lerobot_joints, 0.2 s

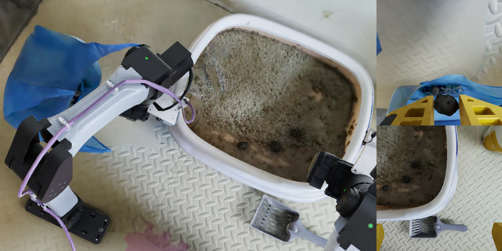R joints -13 78 98 -84 -6 -12, 278 -275 303, 45 1 -89, 0 -100 -1, 93. L joints -19 98 81 -80 -16 61, 278 184 131, -4 32 -95, -99 -15 -1, 17. Camera 39 -65 1136, 24 11 -97, 41 -91 0
{"right_j1.pos": -13.0, "right_j2.pos": 78.2, "right_j3.pos": 98.3, "right_j4.pos": -83.8, "right_j5.pos": -6.3, "right_j6.pos": -11.6, "right_grip.pos": 100, "left_j1.pos": -19.0, "left_j2.pos": 98.2, "left_j3.pos": 80.6, "left_j4.pos": -80.5, "left_j5.pos": -16.5, "left_j6.pos": 60.9, "left_grip.pos": 19}

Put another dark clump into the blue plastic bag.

{"right_j1.pos": -13.0, "right_j2.pos": 78.2, "right_j3.pos": 98.3, "right_j4.pos": -83.8, "right_j5.pos": -6.3, "right_j6.pos": -11.6, "right_grip.pos": 100, "left_j1.pos": -14.3, "left_j2.pos": 92.4, "left_j3.pos": 74.1, "left_j4.pos": -73.7, "left_j5.pos": -24.6, "left_j6.pos": 64.1, "left_grip.pos": 14}
